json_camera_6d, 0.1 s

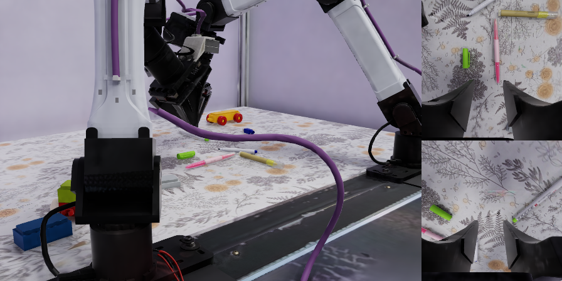R -45 -48 1017, -37 89 26, 20 -20 96, 40. L -47 -40 854, 52 63 58, 65 15 -74, 42. Camera 258, 0 -97 -24
{"right": {"position": [-0.045, -0.048, 1.017], "rotation": [-0.909, -0.403, 0.103, 0.198, -0.201, 0.959], "gripper": 0.040}, "left": {"position": [-0.047, -0.040, 0.854], "rotation": [0.554, -0.763, 0.333, 0.653, 0.151, -0.742], "gripper": 0.042}}

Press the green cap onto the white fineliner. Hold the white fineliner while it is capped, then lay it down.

{"right": {"position": [-0.040, -0.064, 1.083], "rotation": [-0.697, -0.545, 0.465, 0.641, -0.185, 0.744], "gripper": 0.041}, "left": {"position": [-0.074, -0.023, 0.886], "rotation": [0.631, -0.665, 0.398, 0.647, 0.168, -0.744], "gripper": 0.043}}
